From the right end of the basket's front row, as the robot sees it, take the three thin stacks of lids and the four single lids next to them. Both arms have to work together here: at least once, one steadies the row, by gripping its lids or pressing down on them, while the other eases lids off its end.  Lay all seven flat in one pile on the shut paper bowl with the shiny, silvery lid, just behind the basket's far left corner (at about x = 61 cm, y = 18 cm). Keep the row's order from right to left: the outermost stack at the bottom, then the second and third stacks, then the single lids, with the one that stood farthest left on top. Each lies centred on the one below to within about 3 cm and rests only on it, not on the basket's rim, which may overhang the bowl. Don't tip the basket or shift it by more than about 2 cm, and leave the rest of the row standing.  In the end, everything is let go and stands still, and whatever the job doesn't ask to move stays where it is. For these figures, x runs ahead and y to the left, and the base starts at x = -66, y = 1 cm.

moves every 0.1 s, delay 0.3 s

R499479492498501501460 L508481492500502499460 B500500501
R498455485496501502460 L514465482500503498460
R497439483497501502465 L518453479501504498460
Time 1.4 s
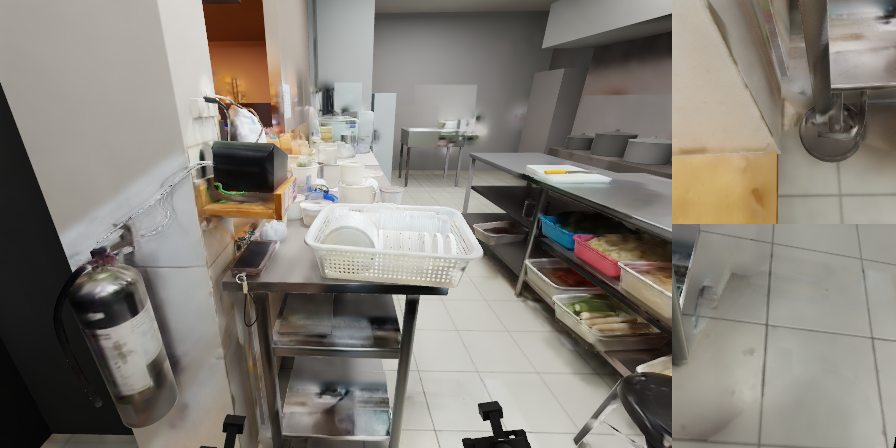C522 R592684366509559580598482502089e586658214 L444689362491561579599516500089e454658210 E500522

R498440483499501502486 L518458476499505498460
R499463490499501501500 L511479484498503498462
R498462488496501502500e622458511 L509475484499502498478
R498452482494502502500e656448521 L513464480499503498500e495498489
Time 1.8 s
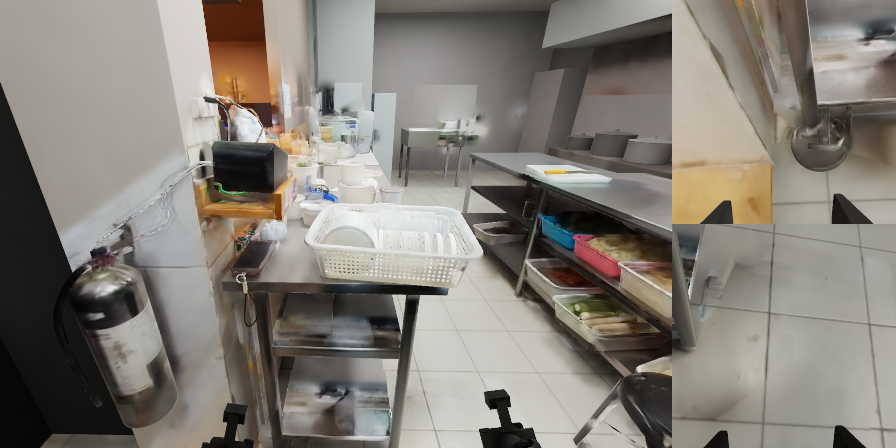C522 R591669361509563577599484501040e587657213 L450673358495558581599515496030e453657207 E500522

R500433475492502502500e673438531 L519453477500505497500
R504416467490503501500e674417536 L518456478500505497500
R502425467489502500500e659416536 L509478486
R499419458486501501500e640421536 L510477485498503499500e411473505
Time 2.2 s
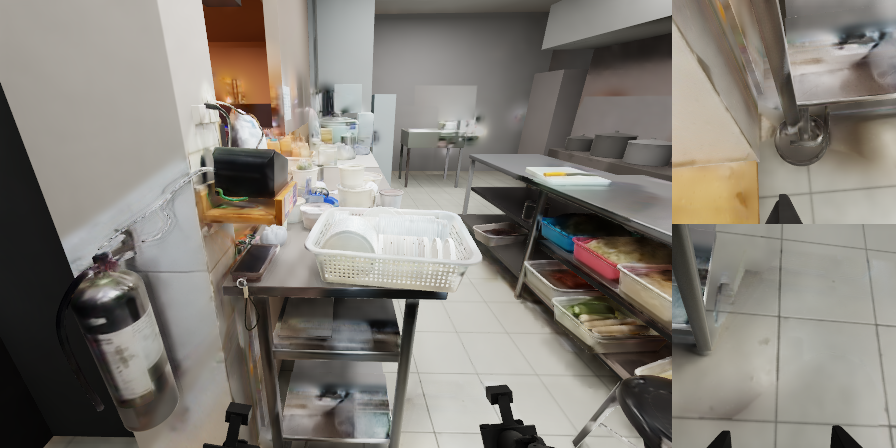C522 R583668362506564577599488502039e591658216 L450665352499559581599513492000e447660203 E500522

R499436458485501500500e620432531 L505485489e410476509
R501430453486499500500e607426522 L510468482498504500500e405464509
R501461465487500497500e590433521 L497490492498501502500e420466509
R500452463487500497500e564441511 L504478487499503501500e436460505
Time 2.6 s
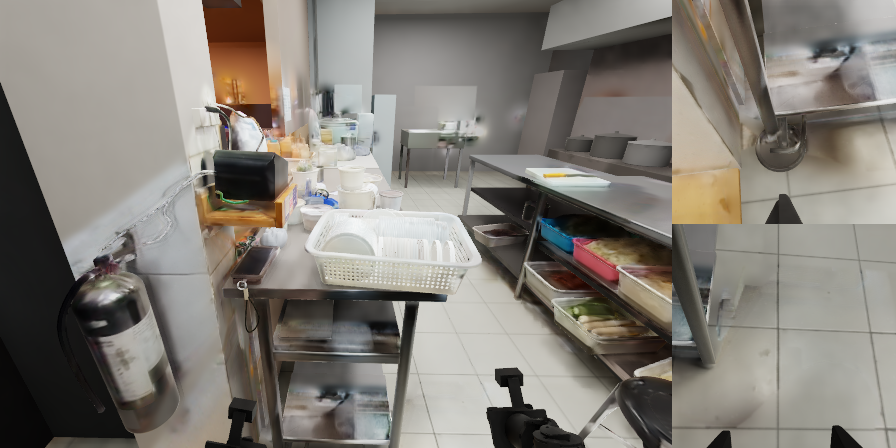C521 R588656362508563577600491497039e613652221 L459658351506558581599509487000e442659205 E500522

R500444463491497500500e552440503 L510468481498504500500e452458500
R501453473494498500500e529450497 L507472485499503500500e466456497
R502470489498500498500e507465495 L501483494
R500490497497503497500 L495499499
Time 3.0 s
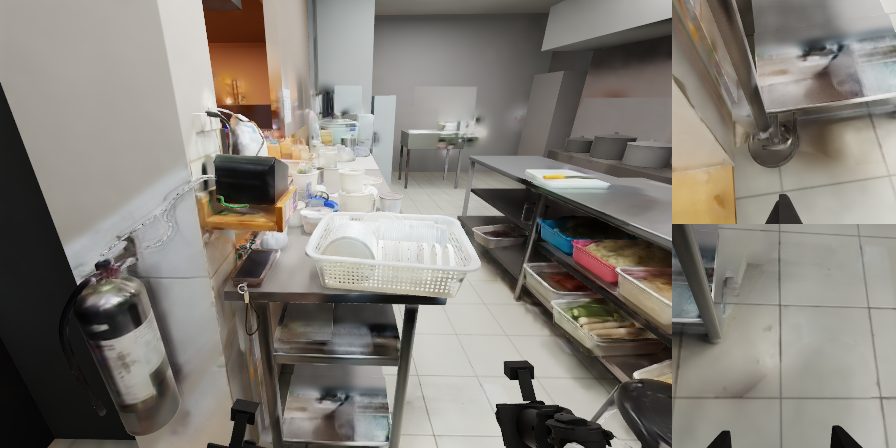C522 R585645352506571570600493498039e629640223 L460652344507559580598509485000e422650203 E500522

R493478489498499502500 L505484489498501500500e486461495
R495473490498499503500 L506481490e482458497
R499477496498502499500 L501484496
R500468493500500501500 L500476493499501500500
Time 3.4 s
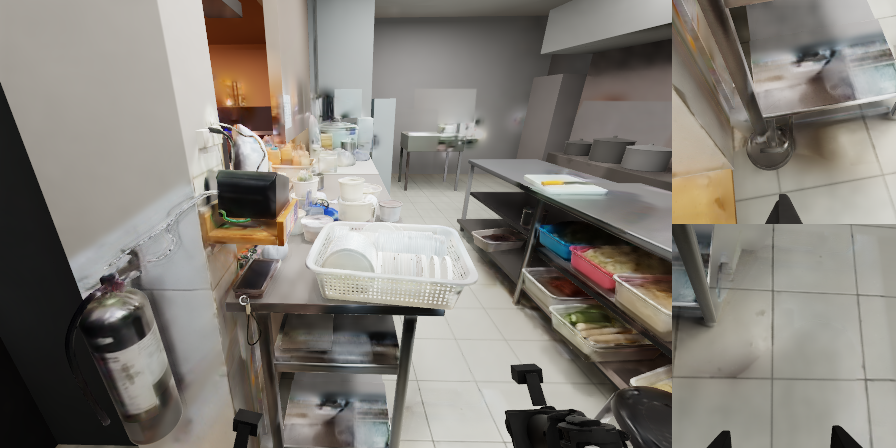C522 R584646351508574567600491497039e631637225 L460656346510559580598509482000e409648207 E500522

R495472492499500502500 L502480491
R497481494497502499500e491472493 L505488494e486457498
R500472491498501500500e496463490 L505481491499501499500e482449498
R495475490497500502500e493464490 L502481491e486449497
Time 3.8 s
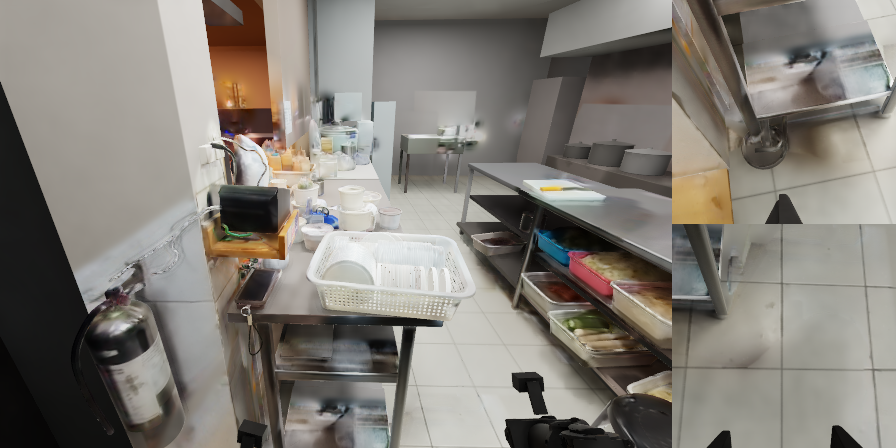C522 R585644346505575566600494499039e633636220 L464656340512559580598509480000e407643202 E500522

R496479494496503498500e488467492 L496481499e495454495
R499469492498501500500e495462491 L504475493500501499500e497455493
R496471492498501501500e492464491 L505481491e498455493
R497480494497502499500e488467492 L502485495e499456494
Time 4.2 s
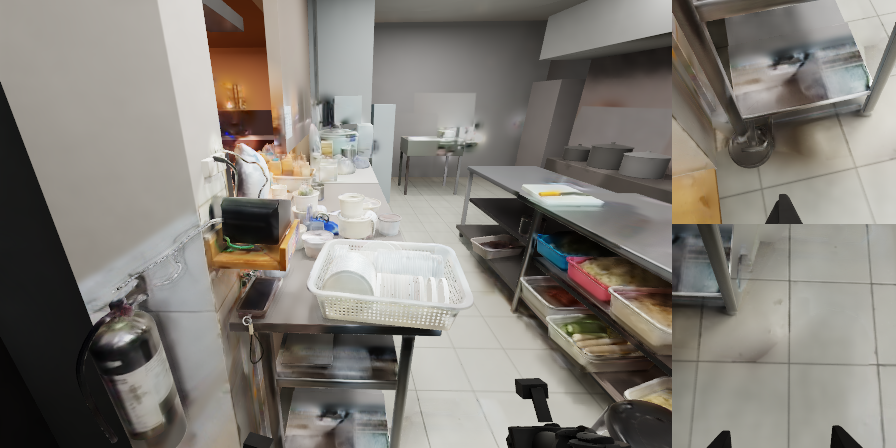C522 R585646342504576565600495500039e635636217 L467659335514559580597507478000e404640199 E500522

R499489499496504498500e483470495 L497497499e501458495
R496473490497501502500e492463490 L503481491499501500500e500457492
R496472491497501501500e493463491 L504479491e501457492
R498478495497502498500e490464494 L502485495e503459493
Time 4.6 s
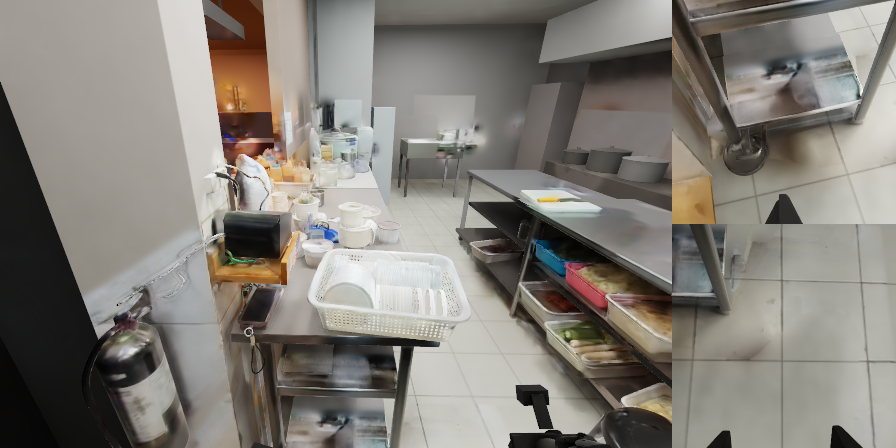C521 R582651340505577563600494499039e631638215 L467664332515558580597506478000e400640197 E500522

R499469492498501500500e495461492 L505478491499502500500e502458492
R495472492497501502500e492463492 L504481491e503459492
R497479495496502499500e488465494 L504486494e505460493
R499469492498501500500e495461491 L506479490499501499500e504459491
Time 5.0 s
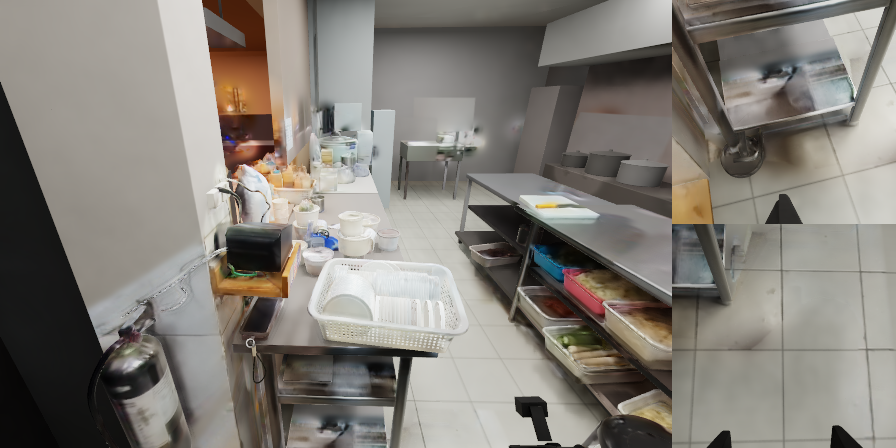C522 R586656338504579561600496498039e634640213 L472670330516558580597506476000e404640196 E500522

R496471491498501501500e492463491 L504481490e505459491
R497478495496503499500e487466493 L503486494e506460493
R498470491498501501500e494461491 L506478491499502499500e504459492
R496473491497501501500e492462491 L504481491e505459492
